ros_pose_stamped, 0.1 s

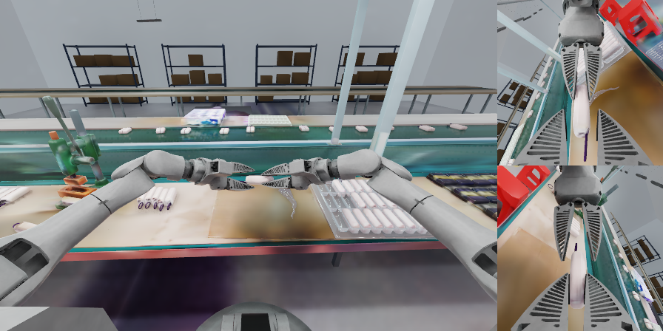R 402 -46 179, 47 77 -43, 67 -1 74, 27. L 399 11 184, 48 -77 -42, -66 0 -75, 55. Base. Camera -242 23 571, 89 -1 -46, -1 -100 0
right_pose: {position: {x: 0.4021, y: -0.0459, z: 0.1794}, orientation: {x: -0.465, y: -0.705, z: -0.535, w: 0.017}}
right_gripper: {position: 0.0267}
left_pose: {position: {x: 0.3991, y: 0.0112, z: 0.1835}, orientation: {x: 0.461, y: -0.707, z: 0.536, w: 0.011}}
left_gripper: {position: 0.0546}
base: {forward: 0.0000, left: 0.0000, turn_left: 0.000}

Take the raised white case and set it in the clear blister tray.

right_pose: {position: {x: 0.4070, y: -0.0723, z: 0.1862}, orientation: {x: -0.482, y: -0.689, z: -0.542, w: 0.013}}
right_gripper: {position: 0.0208}
left_pose: {position: {x: 0.3883, y: 0.0325, z: 0.2018}, orientation: {x: 0.479, y: -0.691, z: 0.541, w: 0.009}}
left_gripper: {position: 0.0559}
base: {forward: -0.0003, left: 0.0000, turn_left: 0.000}
